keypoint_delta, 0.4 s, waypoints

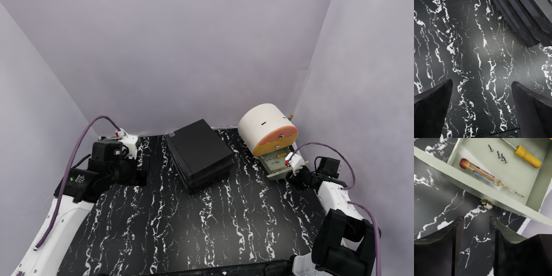R 350 772 430, -38 63 67, 68 -31 67, 32. L -265 595 353, 11 72 69, 99 1 -17, 80. Camera 873, -2 76 65, 100 3 0

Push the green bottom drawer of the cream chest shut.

R508542487481433545508448530 L500500500
